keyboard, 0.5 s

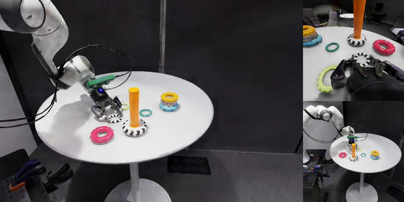R -166 471 691, 61 50 -61, -71 0 -71, 61. Camera 482, 0 48 88, 100 0 0

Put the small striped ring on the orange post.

> d2 r55 s4 x40
